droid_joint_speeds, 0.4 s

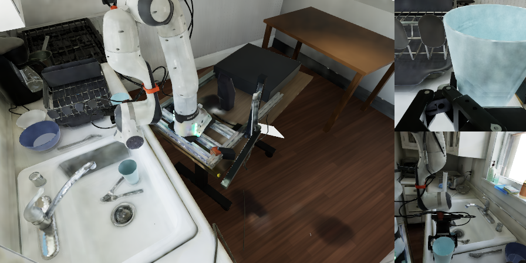R joints -41 10 33 -161 -71 98 -9, 196 -247 85, -40 -87 -29, -91 42 0, 70. Camera 596 597 864, -51 -44 -74, -66 75 0

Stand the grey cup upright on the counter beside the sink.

[0.02, 0.29, -0.07, 0.08, -0.13, -0.07, 0.19, 0.66]
